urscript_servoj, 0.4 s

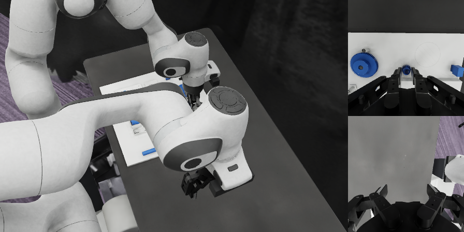R joints 0 -40 0 -154 -1 112 44, 326 -255 307, -3 -2 -100, -100 -2 3, 85. L joints -1 20 -7 -137 7 157 -56, 496 176 40, 0 0 -100, -4 -100 0, 23. Camera 86 -585 1140, 24 54 -80, 91 -41 0
servoj([-0.0004, -0.6921, -0.0061, -2.6808, -0.0187, 1.9561, 0.7712]) # right
rq_move(0) # right
servoj([-0.0145, 0.3565, -0.1232, -2.3839, 0.1151, 2.7390, -0.9727]) # left
rq_move(187) # left

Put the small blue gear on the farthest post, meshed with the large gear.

servoj([-0.0076, 0.3109, -0.1340, -2.3940, 0.1013, 2.7037, -0.9639]) # left
rq_move(254) # left
